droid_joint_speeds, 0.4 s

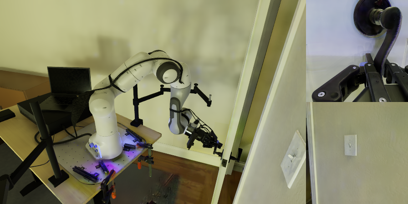R joints 45 50 12 -117 -131 107 74, 479 447 -18, 96 13 -25, -25 -3 -97, 13. Camera 667 -485 734, -53 71 -46, 80 60 0

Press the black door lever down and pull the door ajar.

[-0.01, 0.00, 0.01, 0.00, 0.00, -0.01, -0.01, 1.00]
